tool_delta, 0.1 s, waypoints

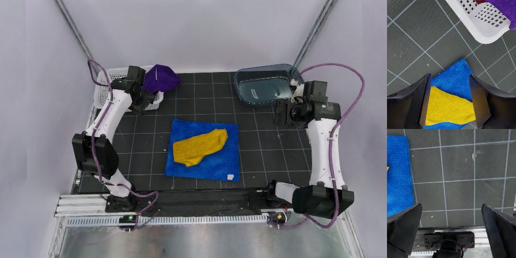R 357 719 434, 0 85 53, 100 3 -5, 86. L -222 767 555, -15 88 45, 57 -30 77, 55. Camera 954, -1 87 50, 100 1 0

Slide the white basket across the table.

R496512491501495491500 L552509539533503453500
